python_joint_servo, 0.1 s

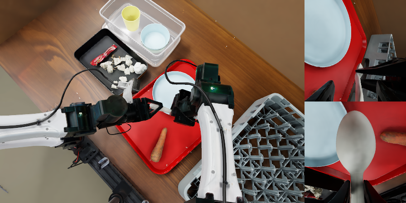R joints 36 123 108 -72 -20 94, 305 52 120, -19 32 -93, -85 -53 -1, 16. L joints -29 51 17 6 -4 -77, 269 104 143, 80 -39 -46, 29 -42 86, 46. Camera 142 4 772, 20 18 -96, 70 -72 1
right.servo_j([0.627, 2.145, 1.878, -1.253, -0.355, 1.644])
right.gripper.move(0.016)
left.servo_j([-0.508, 0.893, 0.298, 0.111, -0.078, -1.341])
left.gripper.move(0.046)

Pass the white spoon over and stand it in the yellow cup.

right.gripper.move(0.012)
left.servo_j([-0.543, 0.909, 0.298, 0.149, -0.144, -1.348])
